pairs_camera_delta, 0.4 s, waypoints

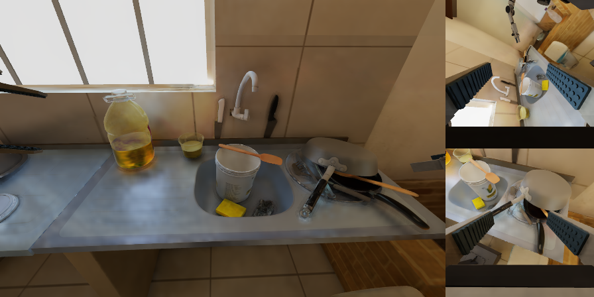R 478 36 432, -28 26 93, 92 -19 33, 76. L -272 -38 270, 95 11 29, -13 99 4, 76. Base. Head 0 30. Camera 491, 0 -85 -52

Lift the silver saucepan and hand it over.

R: position x=+0 y=+0 z=+0 rotation rx=+0.0 ry=+0.0 rz=+0.1 | L: position x=+0 y=+0 z=+0 | base forward=+19 left=-3 turn_left=-0.1 | head pan=+0.0 tilt=-0.1
